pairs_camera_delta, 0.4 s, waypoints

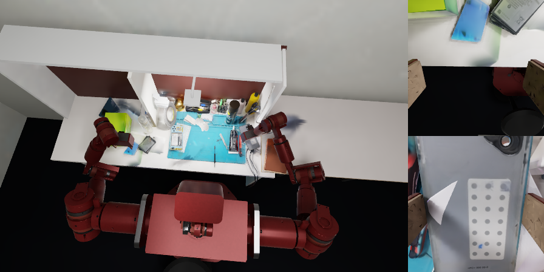R 266 5 1277, -6 19 98, 94 -32 12, 71. L -414 52 1134, -4 36 93, 100 8 1, 74. Camera 1263, 1 -33 -94

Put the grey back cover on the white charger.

R: position x=+0 y=+0 z=+0 rotation rx=-0.2 ry=+0.1 rz=+0.0 grip=+3 | L: position x=+0 y=+1 z=+0 rotation rx=-0.1 ry=+0.0 rz=+0.0
